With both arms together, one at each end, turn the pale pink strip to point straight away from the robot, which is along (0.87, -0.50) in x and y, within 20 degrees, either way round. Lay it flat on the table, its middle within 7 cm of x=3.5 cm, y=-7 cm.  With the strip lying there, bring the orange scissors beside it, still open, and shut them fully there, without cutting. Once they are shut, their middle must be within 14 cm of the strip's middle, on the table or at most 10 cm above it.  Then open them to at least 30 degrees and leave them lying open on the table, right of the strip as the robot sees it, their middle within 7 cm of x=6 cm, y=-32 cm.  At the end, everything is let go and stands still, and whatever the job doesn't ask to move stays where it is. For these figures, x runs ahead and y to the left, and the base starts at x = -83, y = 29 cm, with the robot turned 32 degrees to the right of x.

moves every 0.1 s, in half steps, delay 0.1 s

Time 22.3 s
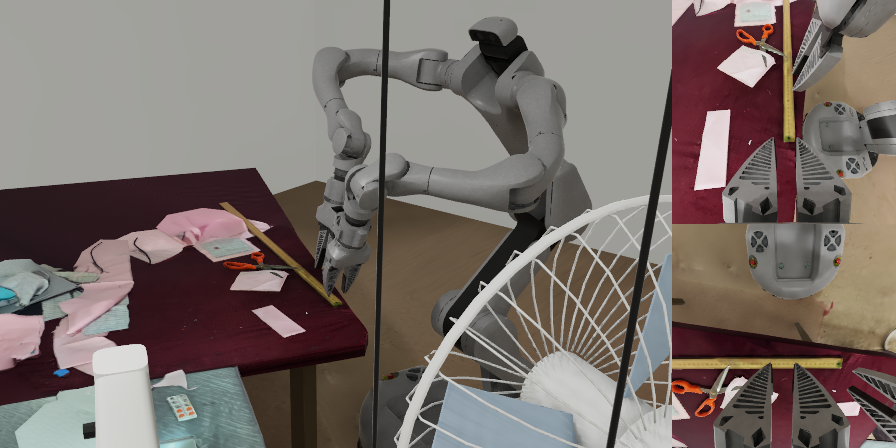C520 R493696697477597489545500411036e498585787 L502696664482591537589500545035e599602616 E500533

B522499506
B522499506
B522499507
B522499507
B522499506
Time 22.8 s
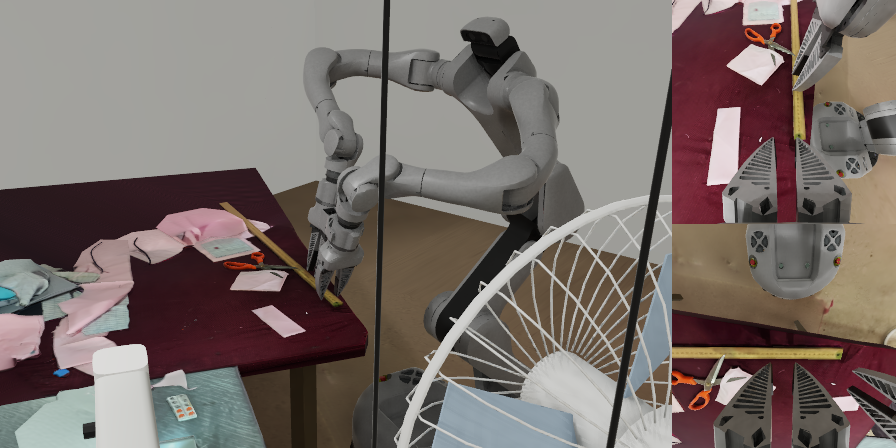C520 R487696693477597488547500412036e491585783 L497696660481591537589500546035e595602614 E500533

B522499506
B522499506
B522499507
B522499507
B521499506
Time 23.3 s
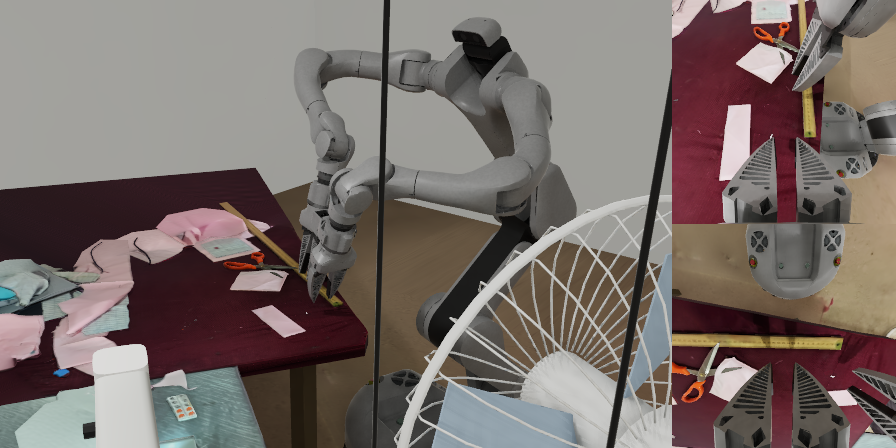C520 R482696689477597488548500412036e485585778 L492696656480591537588500548035e591602611 E500533

B521499506
B521499506
B522499506
B522499506
B522499507
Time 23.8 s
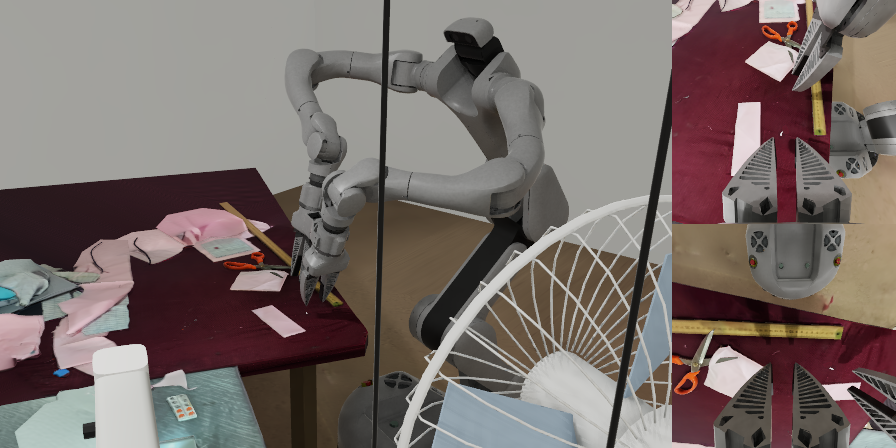C520 R478696684478597488549500413036e479585774 L488696652480591536587500549035e587602609 E500533

B522500507
B522500507
B522499506
B522499506
B522499506
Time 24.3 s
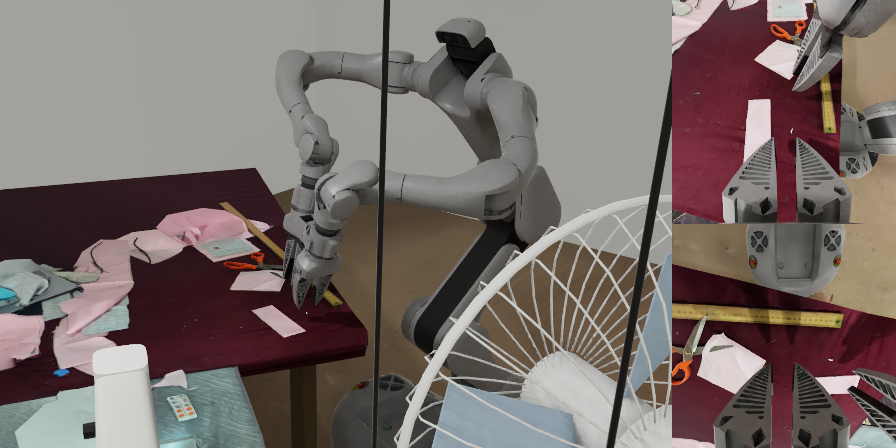C520 R473696680478597487551500414036e472585770 L484696648479591536586500550035e584602606 E500533

B522499506
B522499506
B522499506
B522499506
B521499507
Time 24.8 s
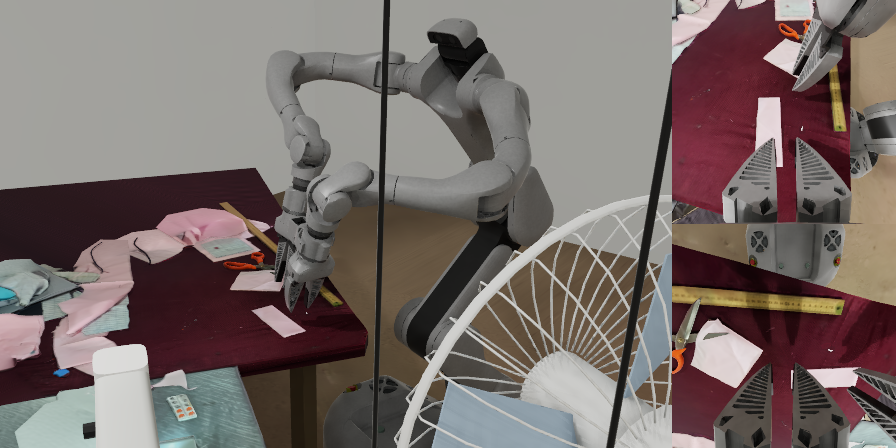C520 R468696675478597487552500415036e466585765 L479696644479591536586500552035e580602603 E500533

B521499507
B521499507
B522499506
B522499506
B522499506
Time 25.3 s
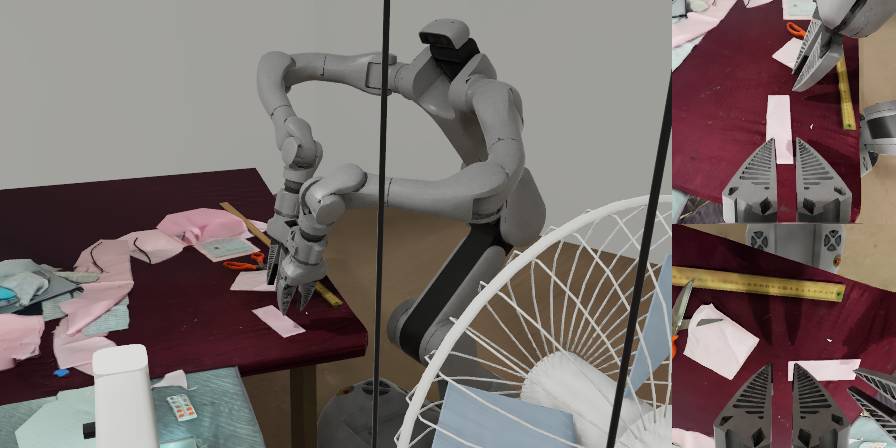C520 R463696671478597487554500416036e460585761 L475696639478591535585500553035e577602600 E500533

B522499506
B522499506
B522499506
B522499507
B522499507
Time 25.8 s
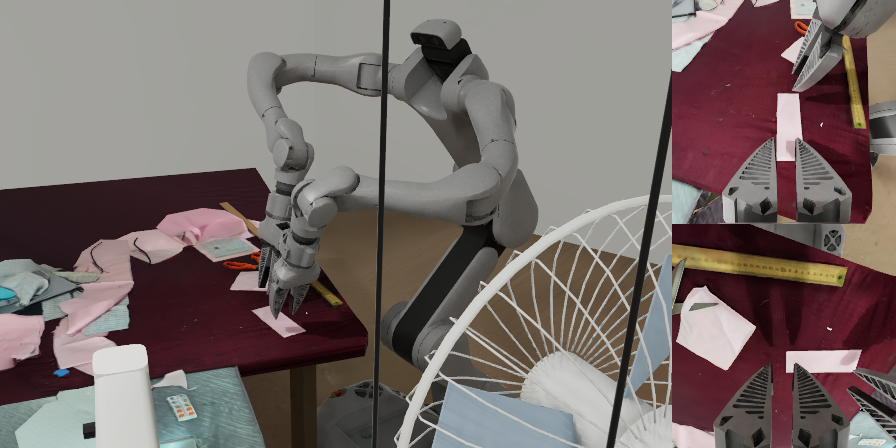C520 R459696666478597486555500416036e454585756 L471696635478591535584500554035e573602598 E500533

B522499507
B517500504
B512500502
B507501501
hold
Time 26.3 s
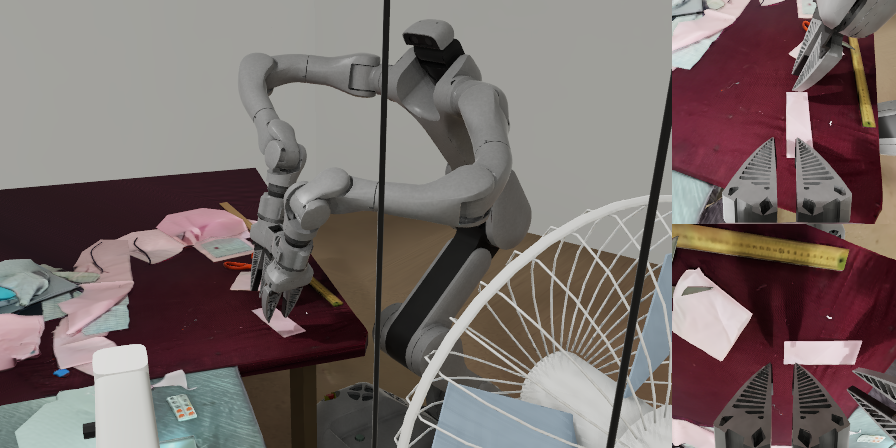C520 R455696662479597486556500417036e449585752 L467696631477591535583500555035e570602595 E500533

hold
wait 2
R504506501 L504504501
R506510502 L508508503
R509512504 L509510504
R509512504e500484490 L508508503e505482493
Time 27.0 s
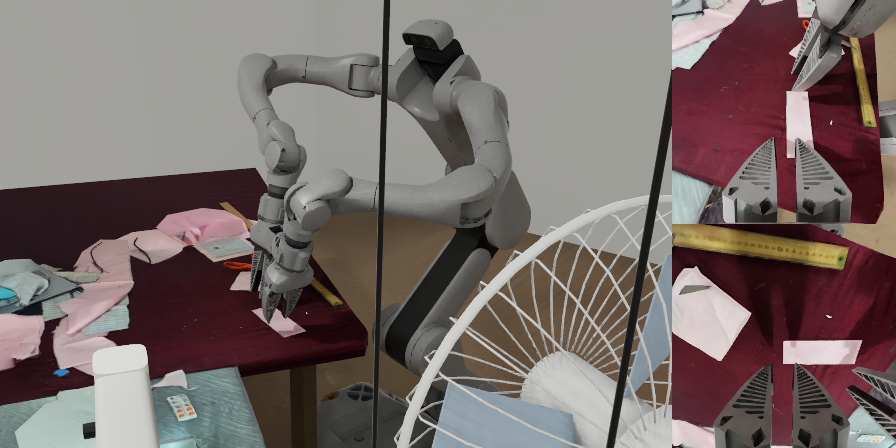C520 R455697662479597486556500417036e449585751 L468696631477591535583500555035e570602595 E500533

R509512504e498480489 L508508503e503476492
R504502498 L502498494
R506504499 L502500497
R504506501 L504504501
R503508502 L503506502
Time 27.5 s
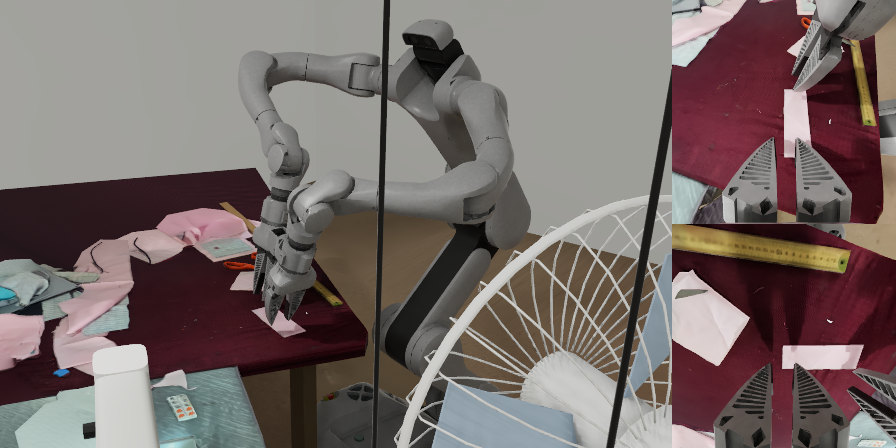C520 R456698662478597486556500417036e449583750 L469698631477591535583500556035e570600594 E500533

R503510502e500484490 L503508502e498486496
R502510501e500482490 L503510502e498484496
R496500495 L494500491
R497504498 L496500495
R499508502 L499506497
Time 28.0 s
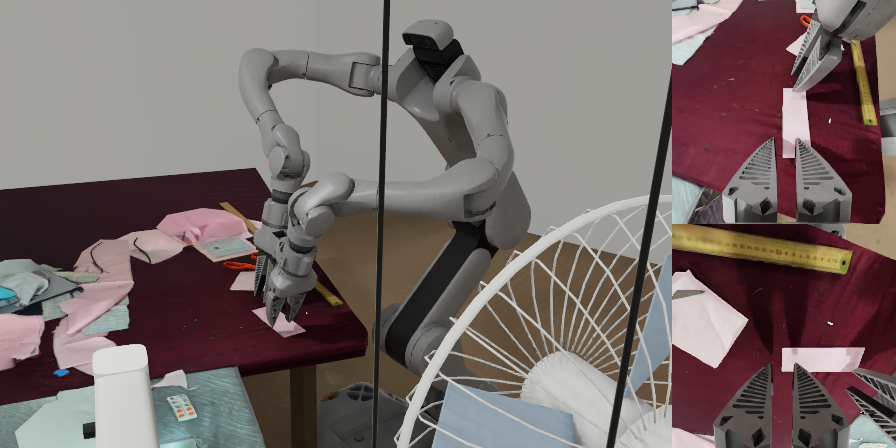C520 R457700663479597486556500417036e449581749 L470699632477591535583500555035e570598593 E500533

R499508502 L500506500
R499510502 L500508500
R500510500 L501508503
R500510500e500492493 L502510501e499490497
R499510502e500490493 L502510501e498488496
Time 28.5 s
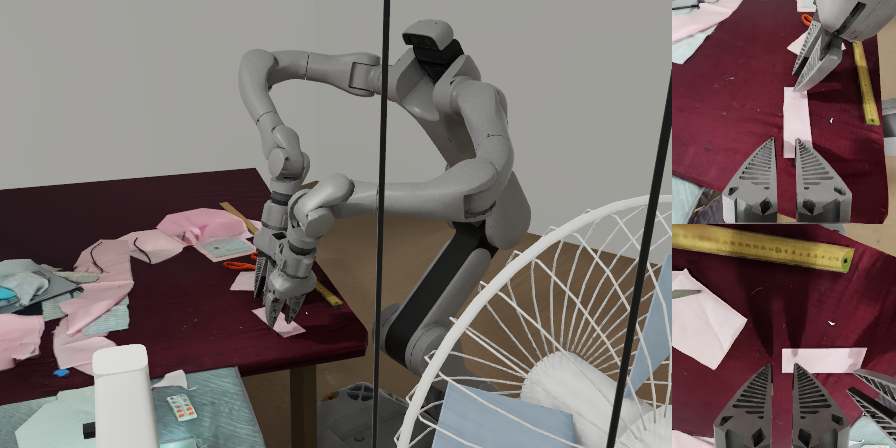C520 R457701663479597486556500417036e449582748 L470701632477591535583499555035e570598593 E500533

R498504499 L496500495
L498498496
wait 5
R500502500 L500504500
R500504500 L500506500
R500506500 L500506500
